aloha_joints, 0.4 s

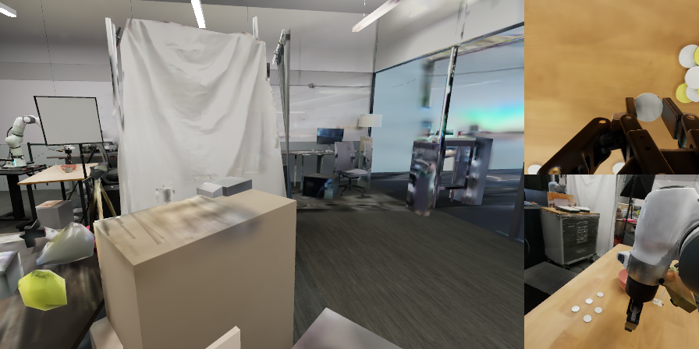R joints 17 24 0 -128 -2 152 -6, 522 166 79, 1 -1 -100, -42 91 -1, 27. Camera 2899 -3476 615, 7 98 -20, 100 -7 0
[0.301, 0.413, 0.003, -2.232, -0.037, 2.656, -0.097, 0.33]

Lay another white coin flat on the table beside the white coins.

[0.298, 0.401, 0.006, -2.239, -0.024, 2.647, -0.115, 0.00]
